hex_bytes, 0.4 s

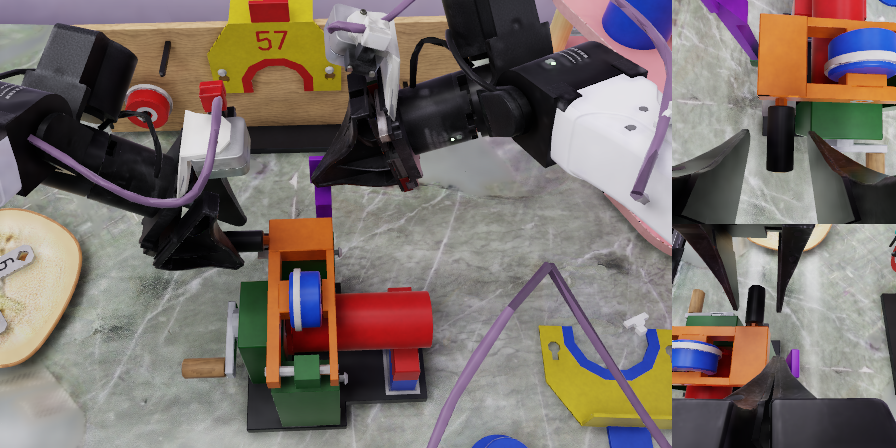R -16 487 344, -94 33 -7, -6 3 100, 0. L -104 542 309, 82 57 -1, 4 -7 -100, 48. Camera 706, -1 86 51, 100 1 0

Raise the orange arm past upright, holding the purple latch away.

8008008007F87FE808FFF7F57FB7FF800800800725
